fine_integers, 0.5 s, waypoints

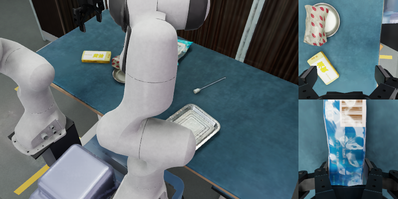R 388 -13 25, 0 0 -100, -49 -87 0, 46. L 329 252 304, -1 1 -100, -100 1 1, 85. Camera -306 -473 909, 55 38 -75, 57 -82 0
38794,-1311,2535,-30374,8013,-39,4562,32925,25216,30392,22091,-22273,-183,8494

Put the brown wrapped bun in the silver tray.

38678,-1830,7288,-30438,8010,5,8468,32925,25215,30392,22091,-22273,-183,8494
